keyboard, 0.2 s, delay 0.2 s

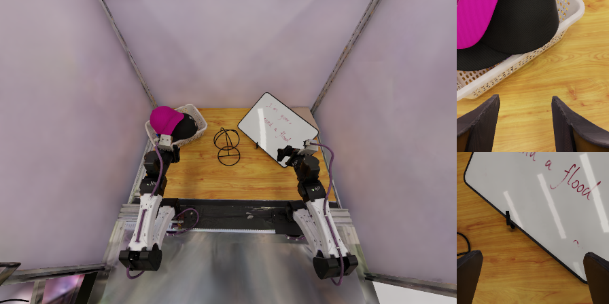R 285 725 431, -6 22 97, 96 29 -1, 85. L -282 711 450, 10 22 97, 99 8 -12, 41. Camera 953, -1 86 51, 100 2 0

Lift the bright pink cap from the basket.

L> a7 f6 w11 i5 e2 j7 x3
